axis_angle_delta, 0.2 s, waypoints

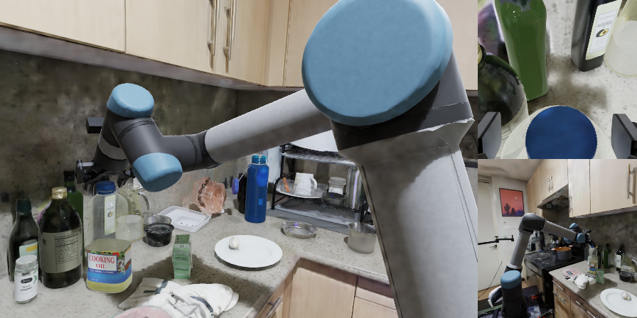R 760 85 274, 68 -18 -71, -26 -97 0, 66. Camera 83 460 475, 58 -80 -17, -80 -60 6

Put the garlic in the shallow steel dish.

position: -0.1 -0.1 0.1; rotation: 0.92 -0.38 -0.10 0.2; gripper: 6.6
